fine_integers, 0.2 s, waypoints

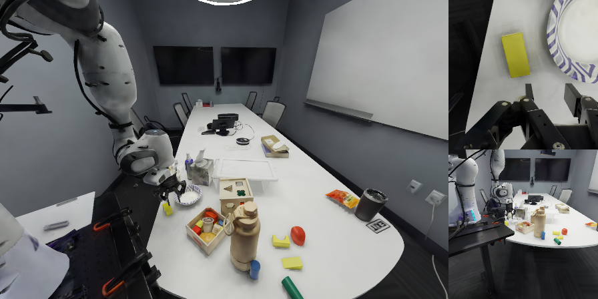R 383 101 83, 2 0 -100, 95 -31 2, 42. Camera 221 -412 597, 62 64 -45, 72 -70 -1
38270,10101,8305,25354,18336,208,4248

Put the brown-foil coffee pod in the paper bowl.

38762,5995,10213,26619,16672,5,4245
